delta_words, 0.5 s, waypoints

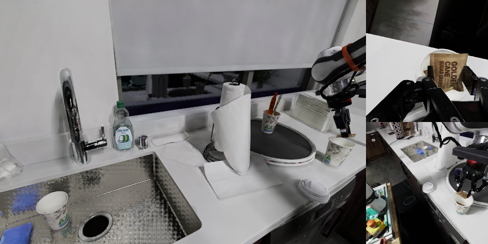R 682 314 636, 31 88 -37, -76 -1 -65, 44. Camera 468, 2 42 91, 100 -5 0

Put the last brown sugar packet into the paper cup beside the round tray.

R right 2 down 39 near 1 tipaway 1 close 24
